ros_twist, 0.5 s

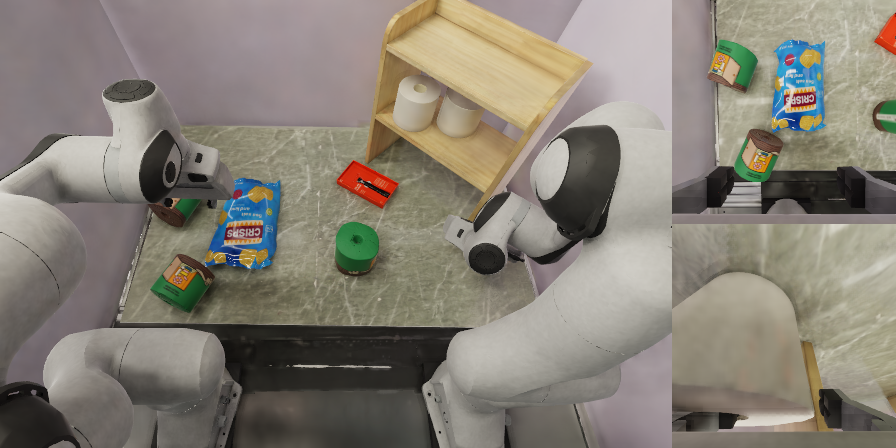R 382 -405 93, 61 -36 -71, 50 86 0, 59. L 326 303 315, -1 2 -100, -2 -100 -2, 78. Camera -102 18 952, 51 -3 -86, -1 -100 3

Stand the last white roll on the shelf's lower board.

right_twist: {linear: {x: 0.001, y: 0.000, z: -0.001}, angular: {x: 0.00, y: 0.01, z: 0.00}}
right_gripper: {position: 0.054}
left_twist: {linear: {x: 0.000, y: 0.000, z: 0.000}, angular: {x: 0.00, y: 0.00, z: 0.00}}
left_gripper: {position: 0.078}
